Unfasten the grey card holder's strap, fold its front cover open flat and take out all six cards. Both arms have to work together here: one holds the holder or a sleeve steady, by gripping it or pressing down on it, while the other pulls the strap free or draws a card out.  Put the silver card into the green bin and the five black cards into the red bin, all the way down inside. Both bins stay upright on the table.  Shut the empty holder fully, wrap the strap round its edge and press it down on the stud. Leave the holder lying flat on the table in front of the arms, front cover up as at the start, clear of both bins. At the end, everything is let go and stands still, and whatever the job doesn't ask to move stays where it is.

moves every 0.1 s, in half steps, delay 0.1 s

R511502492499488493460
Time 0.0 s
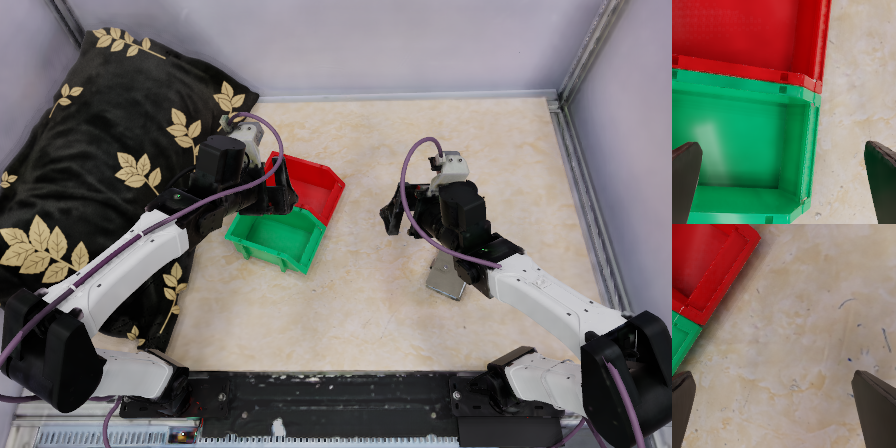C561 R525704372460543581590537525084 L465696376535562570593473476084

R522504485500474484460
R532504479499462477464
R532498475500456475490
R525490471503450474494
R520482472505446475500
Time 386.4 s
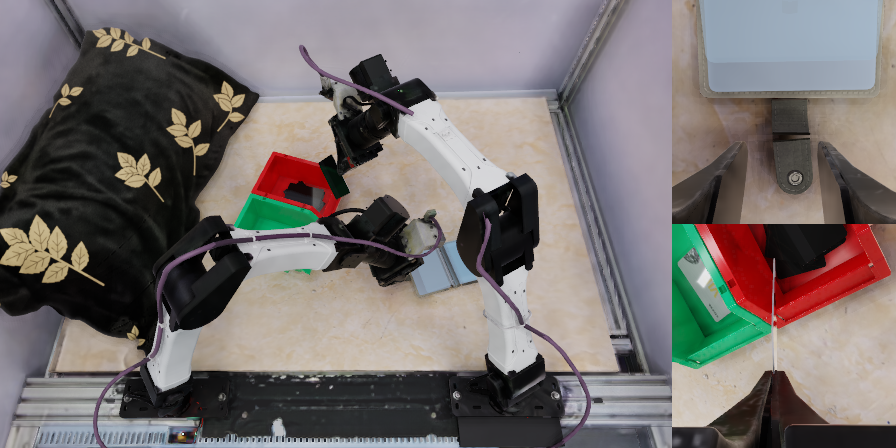C561 R491698392444579524571532563000 L527733351563576517525500403036

R406504553527506492500
R408508550526506489500
R410510546525506491500
R439534535520508493500
R467552523512508495500
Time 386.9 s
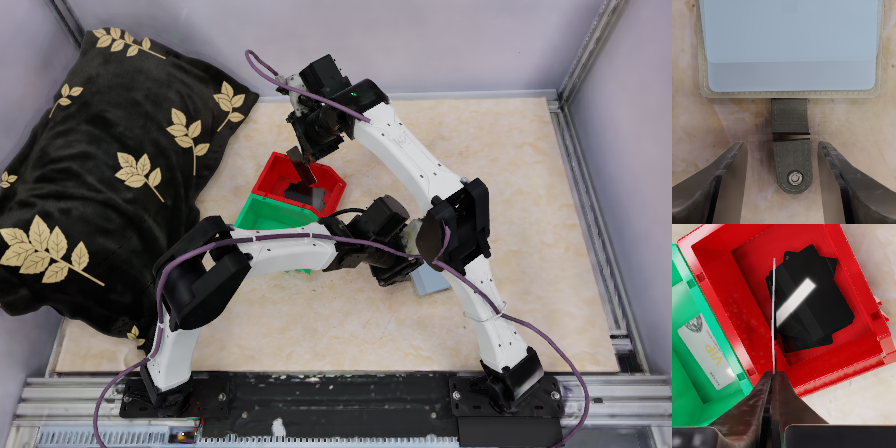C561 R474701399448579533571519567000 L527733351563576517525500403036

R490560517508508498500
R489522528515508506500
R481492535523508513500
R476468539527506517500
R477464538527506517500
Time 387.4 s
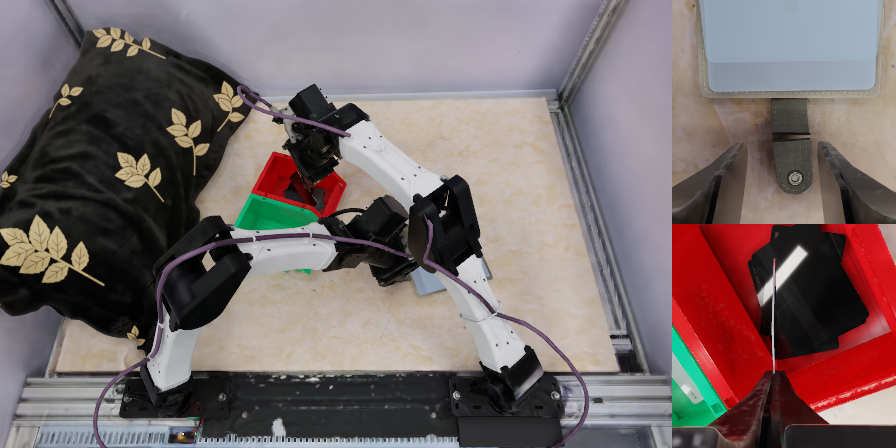C561 R475718396455585527573518566000 L527733351563576517525500403036

R478464536524506518500
R479464534524506515500
R480464532522506514500
R481464531522506514500
R484466530520506513500
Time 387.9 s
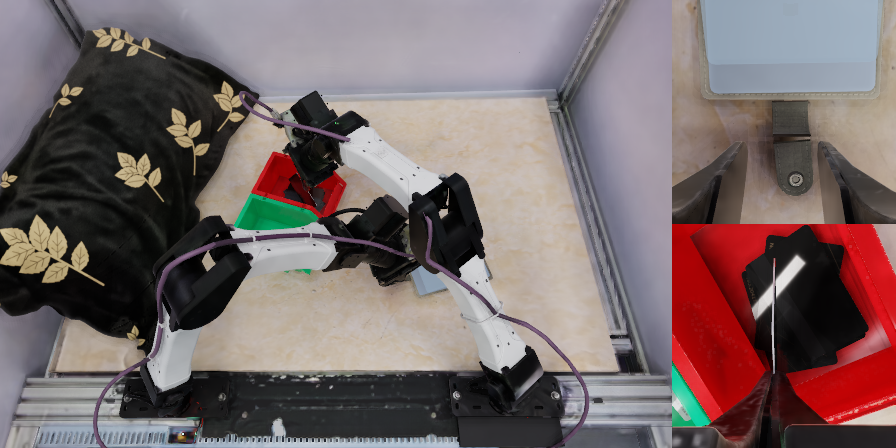C561 R474721397454584529573518566000 L527733352563575517525500403036

R485466528520506513500
R483458527520506513500
R483458527520506513500
R483456527518506512516
R485458526518506512516
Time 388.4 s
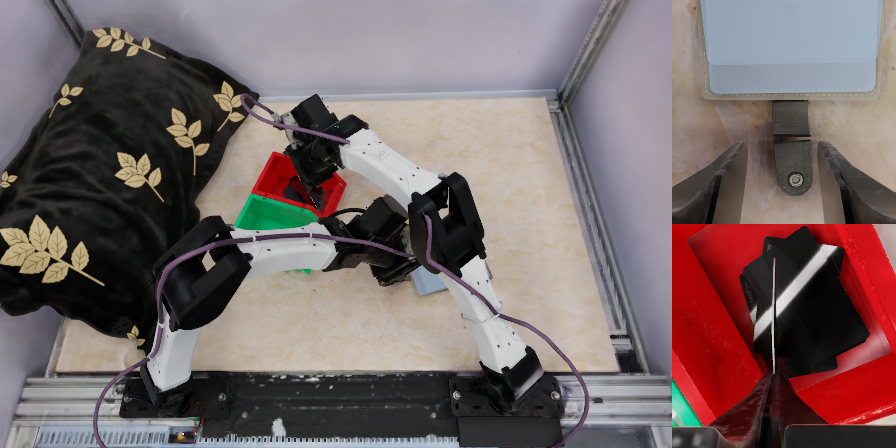C561 R474722397453583530573517566003 L527733352563575517525500403036

R485458526518506512514
R485458526518506512500
R486456524517504511500
R486460524515504510500
R488472518511502509500
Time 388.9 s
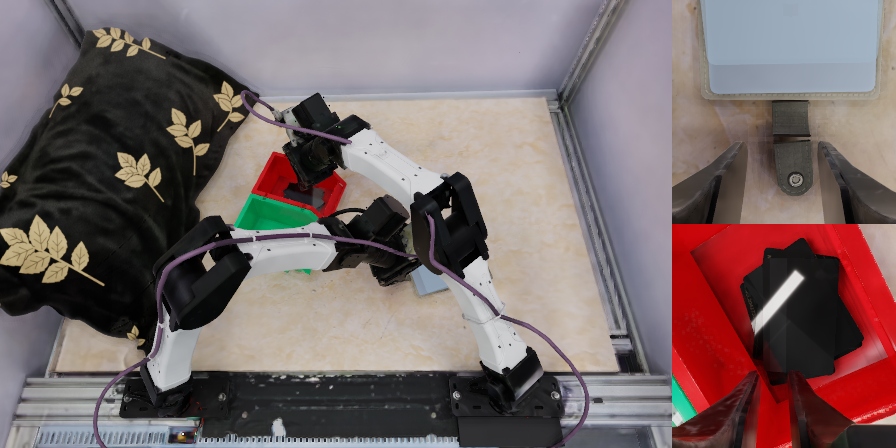C561 R473719399451580535574517566016 L527733352563575517525500403036

R491490511507502504500
R495502504
R501508498
R503510495
R501510494
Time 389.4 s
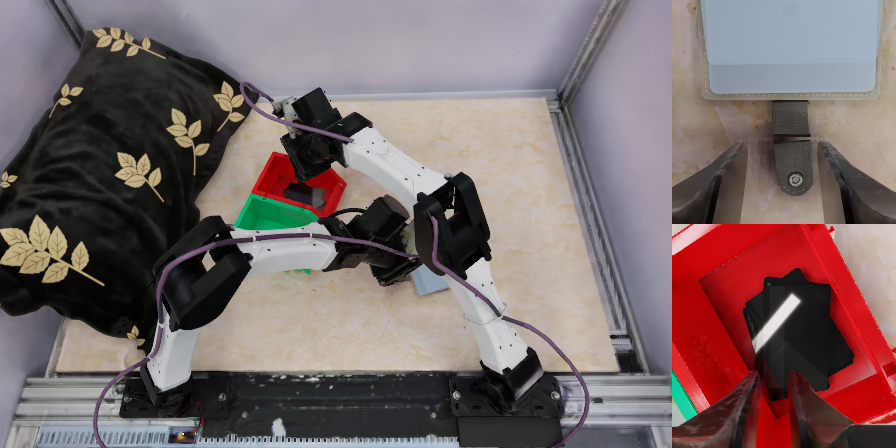C561 R472717401449577539574516565016 L527733352563575517525500403036

R500506496
hold
hold
R522482494489504503484
R544462490480508507484
